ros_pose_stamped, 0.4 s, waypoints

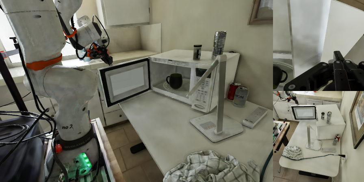R 292 481 286, 38 9 -92, -29 96 -3, 0. Camera 57 -472 518, 36 83 -42, 90 -43 -9
pose: {position: {x: 0.2919, y: 0.4812, z: 0.2856}, orientation: {x: -0.146, y: 0.969, z: 0.014, w: 0.201}}
gripper: {position: 0.0003}

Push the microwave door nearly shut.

pose: {position: {x: 0.3032, y: 0.4943, z: 0.2891}, orientation: {x: -0.136, y: 0.967, z: 0.030, w: 0.215}}
gripper: {position: 0.0006}
